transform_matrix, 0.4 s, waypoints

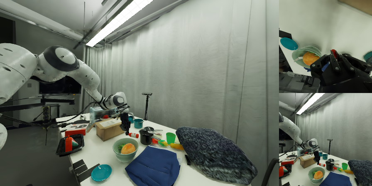R 623 147 89, 1 -32 -95, 95 30 -9, 13. Camera 178 -393 449, 73 68 -4, 69 -73 3
matrix: -0.313 0.950 0.013 0.623 0.897 0.300 -0.324 0.147 -0.312 -0.090 -0.946 0.089; gripper: 0.013

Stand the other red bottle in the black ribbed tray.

matrix: -0.363 0.907 -0.215 0.584 0.906 0.397 0.146 0.209 0.218 -0.142 -0.966 0.121; gripper: 0.000
